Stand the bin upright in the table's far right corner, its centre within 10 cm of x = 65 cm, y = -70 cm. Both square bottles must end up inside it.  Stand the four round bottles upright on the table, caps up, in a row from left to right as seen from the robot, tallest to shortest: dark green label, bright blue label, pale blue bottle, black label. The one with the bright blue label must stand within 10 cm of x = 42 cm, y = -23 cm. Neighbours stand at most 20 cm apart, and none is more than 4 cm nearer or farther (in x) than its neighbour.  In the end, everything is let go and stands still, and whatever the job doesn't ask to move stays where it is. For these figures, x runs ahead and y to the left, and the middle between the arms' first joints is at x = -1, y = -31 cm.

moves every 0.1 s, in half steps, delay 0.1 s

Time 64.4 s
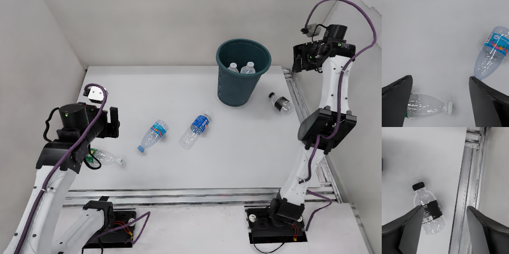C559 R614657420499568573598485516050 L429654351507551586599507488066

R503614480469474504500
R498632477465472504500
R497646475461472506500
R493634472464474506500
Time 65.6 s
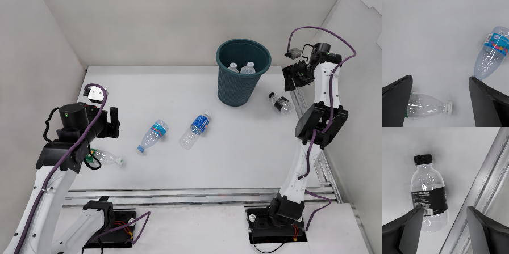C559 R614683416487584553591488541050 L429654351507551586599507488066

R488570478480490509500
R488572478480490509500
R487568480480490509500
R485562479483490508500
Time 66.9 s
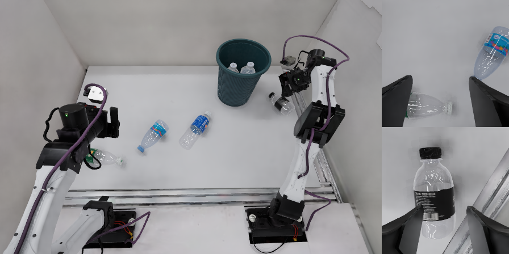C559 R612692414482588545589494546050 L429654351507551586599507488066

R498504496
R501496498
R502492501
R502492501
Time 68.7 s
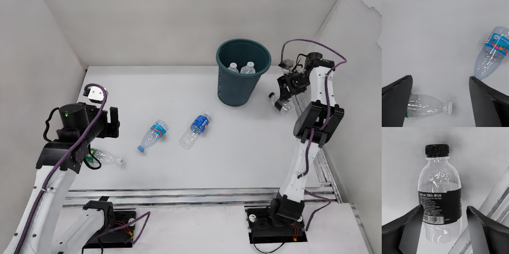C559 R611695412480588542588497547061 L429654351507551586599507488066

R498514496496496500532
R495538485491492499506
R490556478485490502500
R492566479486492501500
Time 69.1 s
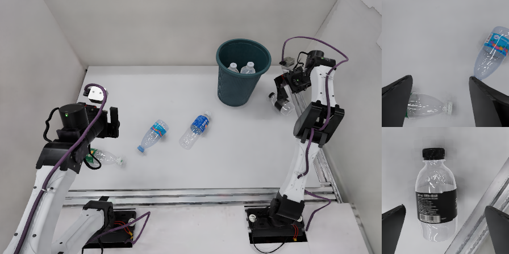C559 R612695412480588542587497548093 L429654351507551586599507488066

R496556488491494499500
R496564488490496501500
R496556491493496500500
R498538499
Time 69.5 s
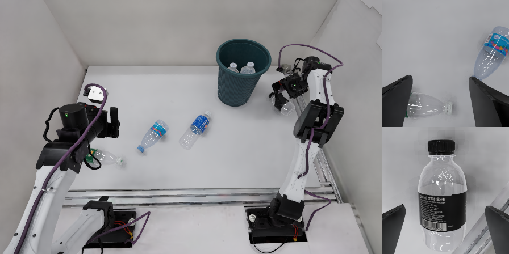C559 R611700411479590539587499550093 L429654351507551586599507488066

R499538497
R499536497
R499540494
R498542492
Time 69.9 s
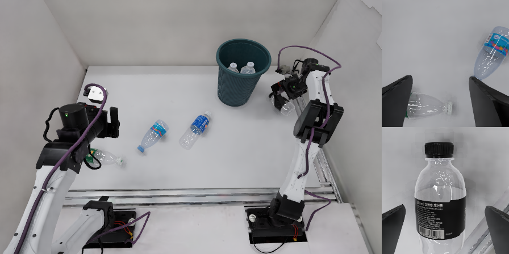C559 R611703412479589540586498550093 L429654351507551586599507488066

R497540493
R498534492
R499524494
R499520494
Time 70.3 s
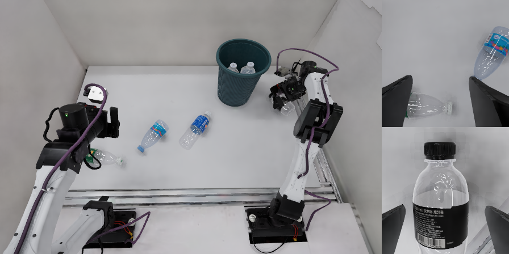C559 R611706411479589539586498550093 L429654351507551586599507488066

R497520493
R498520492
R498520492
R498518492
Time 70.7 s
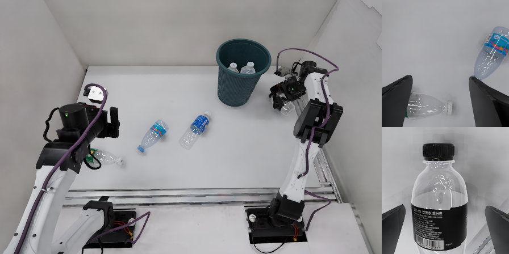C559 R611706411479590539586498551093 L429654351507551586599507488066

R499514494
R499512494
R499510494
R499510497
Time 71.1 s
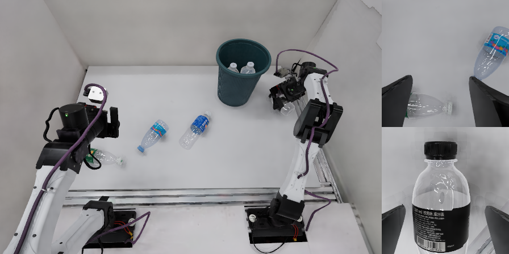C559 R611707411479590538586499551093 L429654351507551586599507488066

R500506500
hold
hold
R501502503500500500460
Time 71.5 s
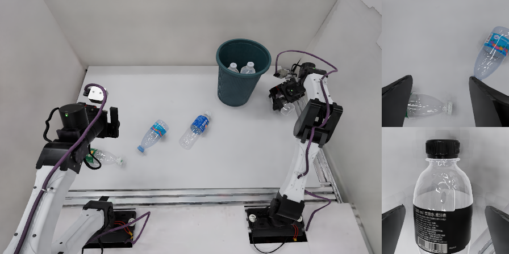C559 R611708410479590538586499551093 L429654351507551586599507488066

R502502501500500500460
R500472500500500500460
R501442498500500500460
R495440471497500501460
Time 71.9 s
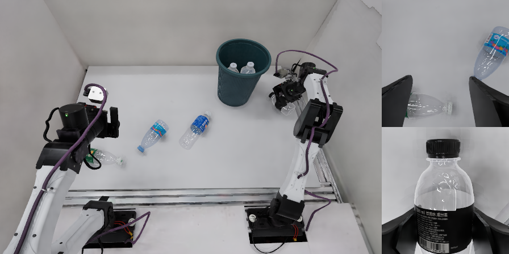C559 R611706411479590539586498551053 L429654351507551586599507488066

R488460436493500503460
R478492399486500503460
R478480399494500501460
R486462435508500498490
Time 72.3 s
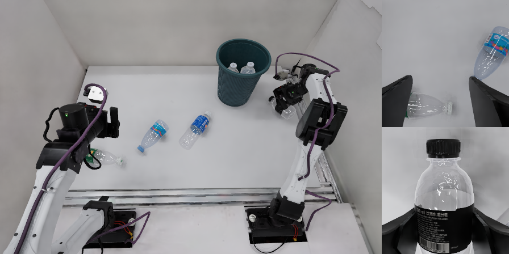C559 R607705398476592530586506552052 L429654351507551586599507488066

R491460445515500495490
R492470441515500495490
R489486427511502497490
R489486423511502497490
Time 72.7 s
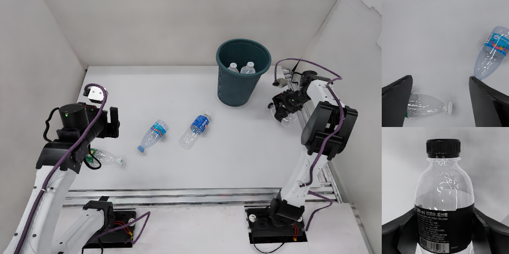C559 R604702388477592532585504552052 L429654351507551586599507488066

R491482426511502497490
R491480431513502498490
R495482450511502497490
R495496459511502497490
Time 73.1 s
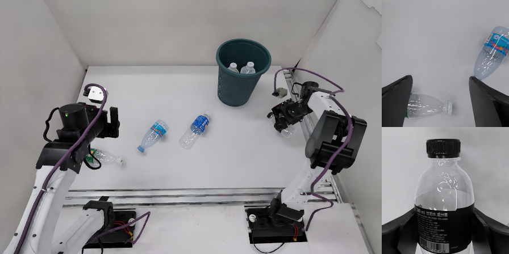C559 R600701374478591534585502552052 L429654351507551586599507488066

R497510467510502499490
R495520466507502500490
R498516473507502500490
R501504487507502500490
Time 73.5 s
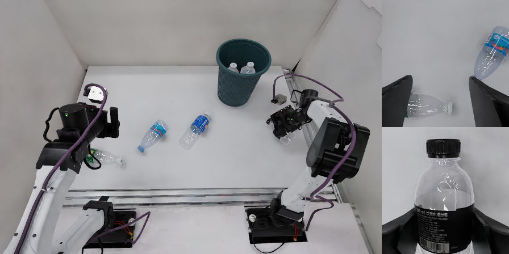C559 R599704368478591534585501552052 L429654351507551586599507488066

R505502496507502500490
R506504501507502500490
R506510499
R503514495
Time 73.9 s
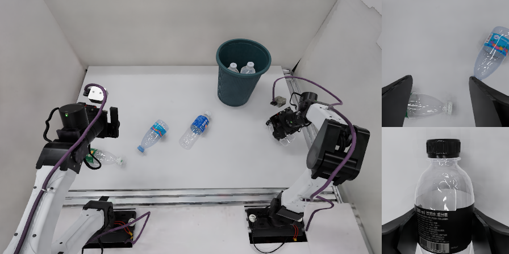C559 R599705368479591536585499552052 L429654351507551586599507488066

R503516495
R503518495
R505514496
R503510495
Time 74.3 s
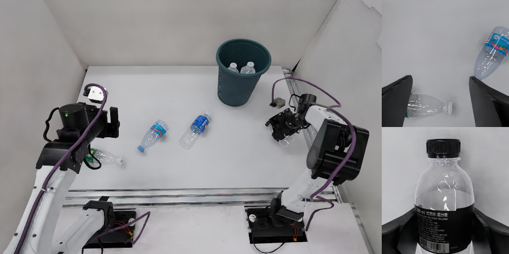C559 R599707368479590537585498552052 L429654351507551586599507488066

R503508495
R502508492
R502508492
R501508491
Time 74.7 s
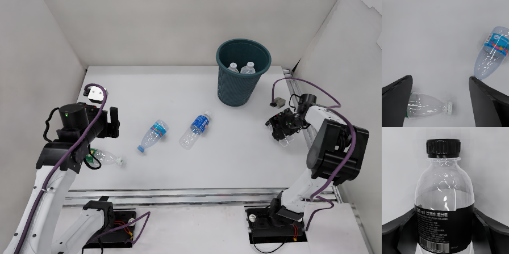C559 R599707368479590538586498552052 L429654351507551586599507488066

R501508491
R499506494
R498504496
R498504496
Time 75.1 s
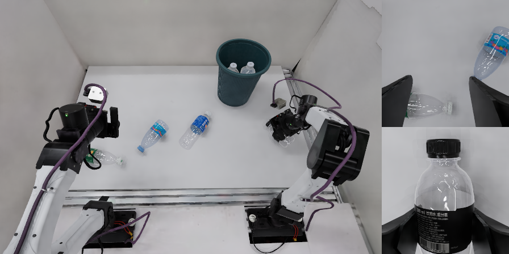C559 R599708368479590538586498551052 L429654351507551586599507488066

R498504496
R498502499500500500540
R499502502500500500540
R499476502497502498539
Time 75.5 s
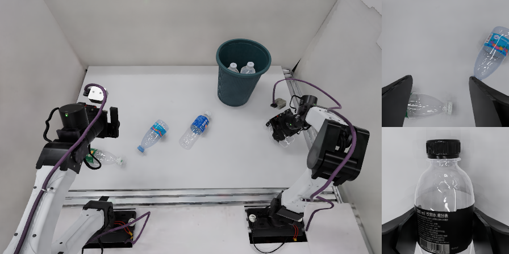C559 R599708368479590538586498551071 L429654351507551586599507488066

R500446507495502497506
R502454508482502491500
R505468510469502486500
R500496500458504481500
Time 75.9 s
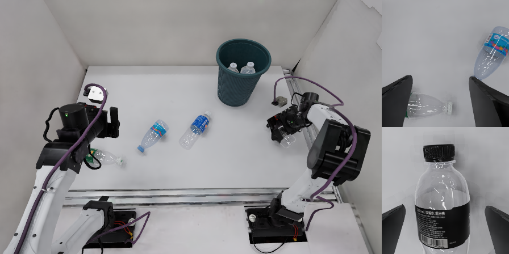C559 R600704369480591537586498551093 L429654351507551586599507488066

R495522485446504481500
R496522472441506478500
R503504472443508474500
R511490471445508471500
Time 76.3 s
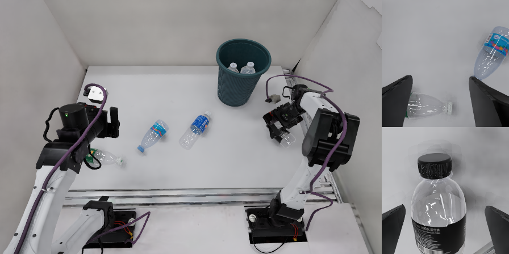C559 R600707371489598515586502552093 L429654351507551586599507488066

R511486467446506469500
R510474461444504468500
R507462462444502465500
R502452466446500462500
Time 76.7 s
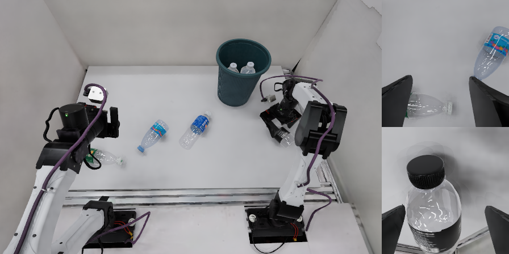C559 R601706371501600495586502550093 L429654351507551586599507488066

R498450468450498460500
R500476462459500468500
R503498462467500477500
R509512463477502484500
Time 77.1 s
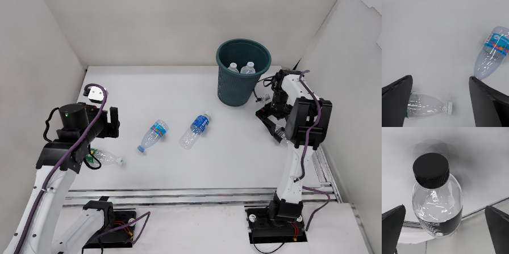C559 R599704371513597481585499552093 L429654351507551586599507488066

R508514472484502488500
R506510475486502489500
R506512487490502489500
R505514491492500490500
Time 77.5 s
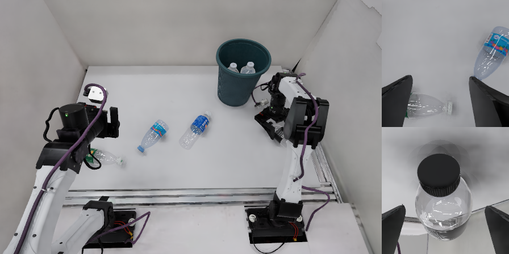C559 R600706368515596475586499552093 L429654351507551586599507488066

R505518491494500491500
R506518490493500493500
R505518491493500493500
R504512493494500491500
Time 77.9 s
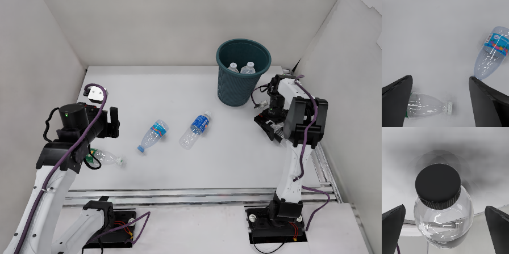C559 R600709368516596475586499552093 L429654351507551586599507488066

R505508491493500493500
R505504491493500493500
R505500491493500493500
R505500491493500493500
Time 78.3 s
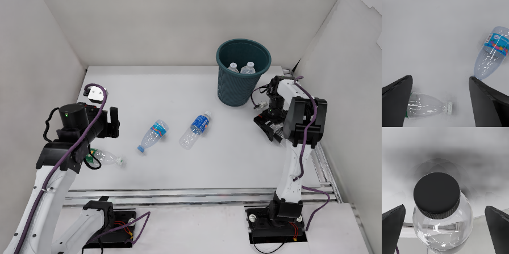C559 R600710368516596475586499552093 L429654351507551586599507488066

R505498491493500493500
R504498490493500493500
R502496492494500494500
R501492494
R500490496
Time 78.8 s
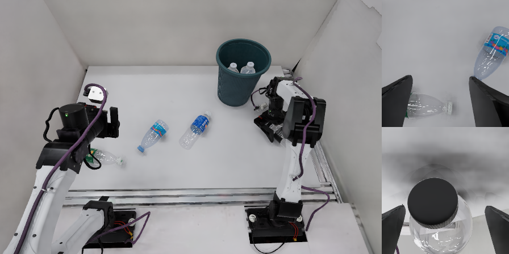C559 R601711367518595473586498551093 L429654351507551586599507488066

R498492499
R499494502
R498496503
R498498503
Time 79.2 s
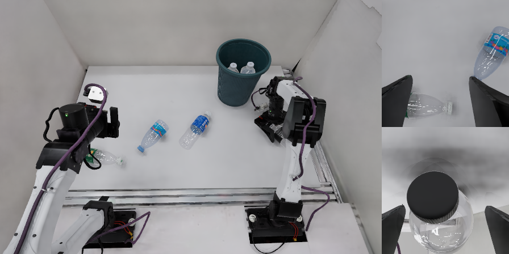C559 R601710367519594472586498551093 L429654351507551586599507488066

hold
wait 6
R500500500500500500460
R502502501500500500460
R500472500502502501460
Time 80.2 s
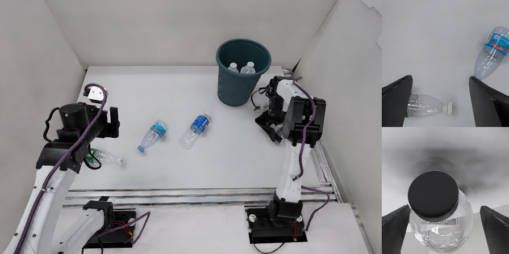C559 R601710367519594472586498551069 L429654351507551586599507488066

R499444502503502502460
R492438502516506505460
R483438501530510509460
R475450499544512513460
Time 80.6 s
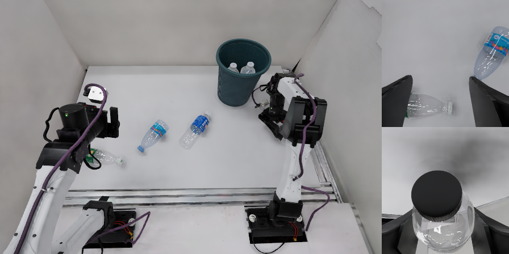C559 R600705367518595474586497550052 L429654351507551586599507488066

R472460507554514515460
R470472522561516516490
R470482533562516517490
R467484538564514518490
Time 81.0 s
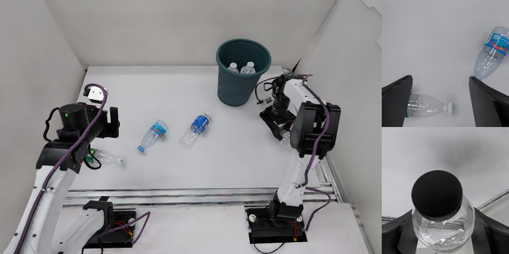C559 R596699365512599494589492545052 L429654351507551586599507488066

R466478540564514518490
R464466543568514519490
R463458548568512519490
R461458551570512520490
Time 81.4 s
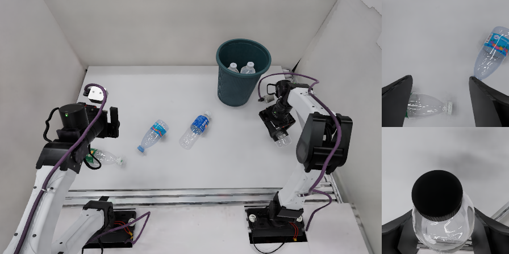C559 R592698364507599513592489538052 L429654351507551586599507488066

R459458555570510520490
R453462558569510521490
R447462563569508521490
R439462568570506524490
